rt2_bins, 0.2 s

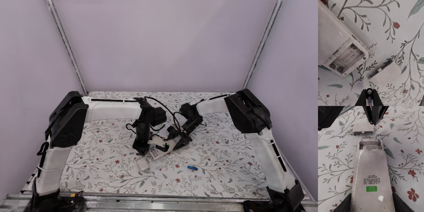R 285 -45 14, -45 70 -56, 85 53 -1, 54. L 212 88 46, -15 6 -99, -98 12 16, 9. Camera -175 -5 653, 76 3 -65, 3 -100 -2

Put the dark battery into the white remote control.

0 128 128 128 128 128 128 170 126 121 129 124 127 100 255
